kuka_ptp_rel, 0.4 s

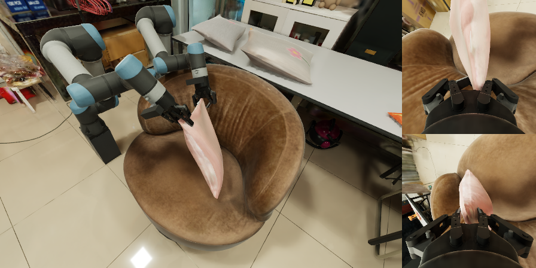R joints -185 -76 78 -123 -65 74, 717 -75 739, 50 38 -78, -78 -19 -60, 37. L joints -201 -84 98 -137 -91 48, 651 142 652, 50 -21 -84, -83 -40 -39, 1. Camera 1063 -428 1229, -40 53 -74, 75 66 6

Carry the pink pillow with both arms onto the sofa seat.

R: PTP_REL {A1 0.00, A2 0.00, A3 0.02, A4 0.02, A5 0.03, A6 -0.09}
R: GRIP(1.5)
L: PTP_REL {A1 -0.07, A2 -1.08, A3 -0.86, A4 2.04, A5 0.13, A6 -0.11}
L: GRIP(64.5)
